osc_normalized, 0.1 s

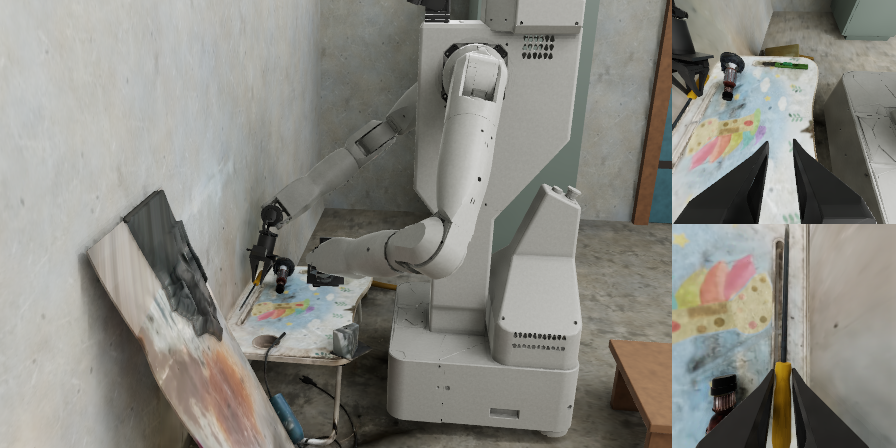R 619 -66 47, 15 47 -87, 99 0 17, 21. L 374 65 126, 7 -79 -61, -100 -9 0, 29. Camera 94 1791 935, 14 -93 -34, -99 -15 0

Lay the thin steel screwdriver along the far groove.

[-0.004, 0.002, 0.002, 0.000, 0.000, 0.000, 1.00, 0.000, 0.000, 0.000, 0.000, 0.000, 0.000, 0.34]
